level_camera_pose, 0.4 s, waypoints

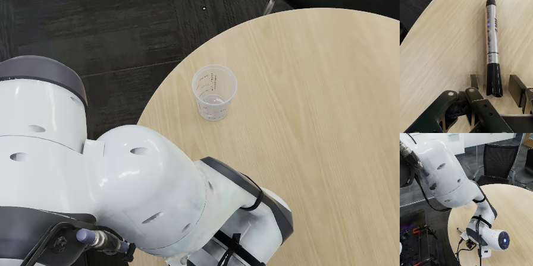R -6 1098 196, -39 82 42, 74 0 67, 44. Camera 1114, 0 93 37, 100 0 0
R498774299461582542574500567044

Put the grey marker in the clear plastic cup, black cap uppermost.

R498774299461582542574501567043
